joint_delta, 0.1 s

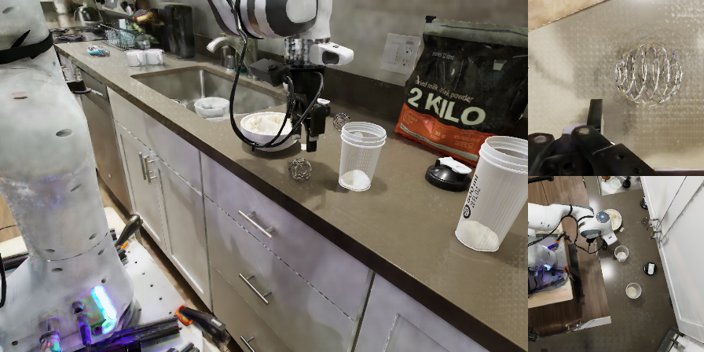R joints -5 -5 3 -139 -7 134 25, 471 -33 90, -2 -9 -100, 37 93 -9, 74. Camera -35 -488 404, 56 65 -51, 77 -64 2

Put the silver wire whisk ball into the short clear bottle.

R506546523532431468604500
